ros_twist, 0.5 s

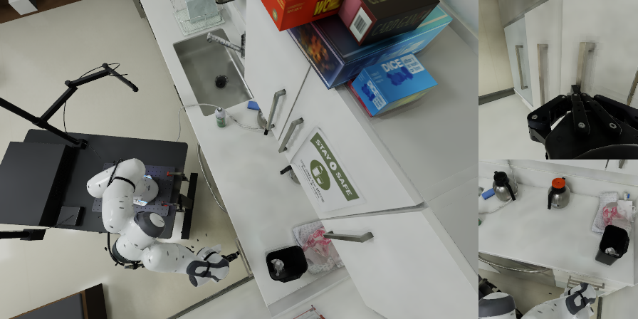R 572 -338 -115, 60 31 -74, 65 35 68, 0. Camera 576 -192 1296, -2 31 -95, 100 6 0

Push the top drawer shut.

twist: {linear: {x: 0.022, y: 0.010, z: 0.000}, angular: {x: 0.00, y: 0.00, z: 0.00}}
gripper: {position: 0.000}
